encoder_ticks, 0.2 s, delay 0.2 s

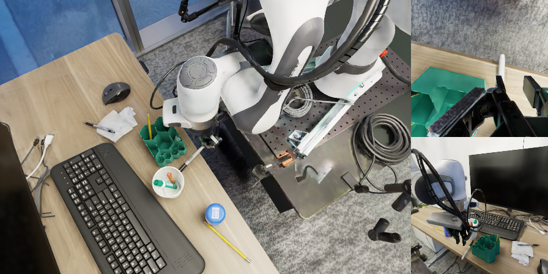R joints 0 22 -3 -140 1 162 -22, 481 -21 100, 0 0 -100, -33 95 0, 30. Camera 607 241 863, -17 -32 -93, -88 48 0
2047,2298,2018,456,2057,3891,1793,30

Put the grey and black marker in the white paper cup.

2044,2339,2020,468,2060,3918,1791,30
